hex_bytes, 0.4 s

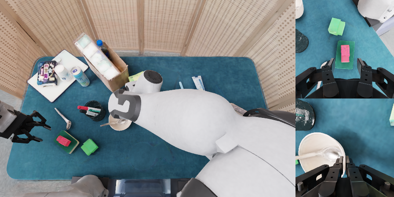R -76 789 214, -31 94 -16, 83 35 43, 5. L -442 701 105, 40 88 -23, -48 -1 -88, 46. Camera 855, 1 93 36, 100 -2 0

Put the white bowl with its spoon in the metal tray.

60EA3A3C18058538D9FFF80080080080080080076B
